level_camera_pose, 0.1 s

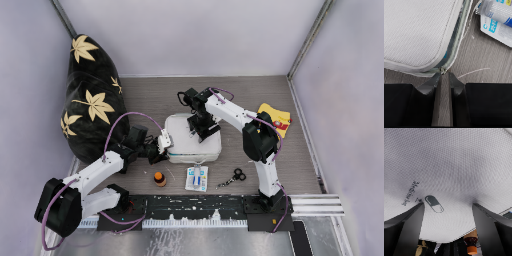R 4 843 469, 1 100 4, 54 3 -84, 70. L -134 864 373, 73 65 23, 30 1 -95, 11. Camera 947, -2 86 51, 100 2 0
R501711367501600504554503416070 L466716343573565523530501405011

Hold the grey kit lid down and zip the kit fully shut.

R503718369508600506553501415070 L467715346561565545560500420006
